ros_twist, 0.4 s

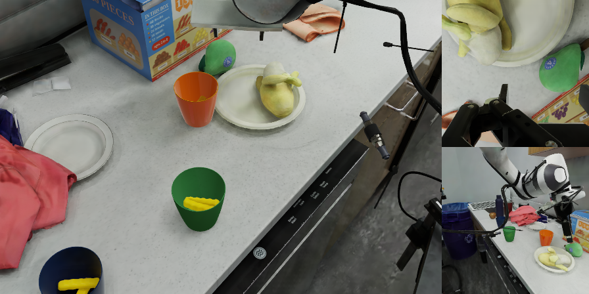R 646 -191 110, 12 -31 -94, 93 37 -1, 79. Camera 338 438 612, 31 -57 -76, -88 -48 0

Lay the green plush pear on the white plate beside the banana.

twist: {linear: {x: 0.059, y: -0.006, z: -0.035}, angular: {x: 0.00, y: 0.00, z: 0.00}}
gripper: {position: 0.078}
